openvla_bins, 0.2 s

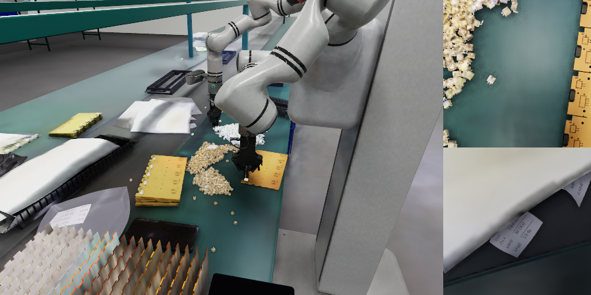R -26 -100 1164, 0 88 48, 50 -42 76, 8. L 72 79 825, -1 88 47, 99 8 -13, 4. Camera 479, 0 -88 -48

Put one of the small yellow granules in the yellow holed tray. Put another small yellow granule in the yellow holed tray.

128 128 129 128 128 128 0 128 126 127 129 126 128 76
